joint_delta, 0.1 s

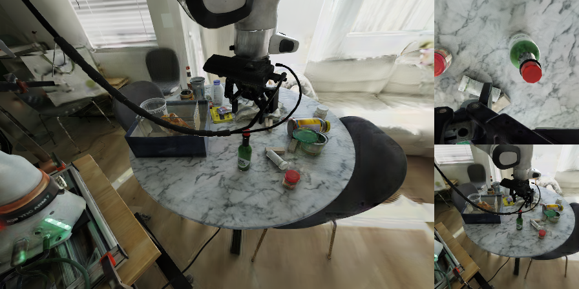R joints -7 15 -25 -108 8 123 -38, 530 -310 225, 0 0 -100, -2 100 0, 84. Camera 185 -529 494, 51 53 -68, 68 -73 -5

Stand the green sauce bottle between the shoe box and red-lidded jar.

R500502500496501505498500
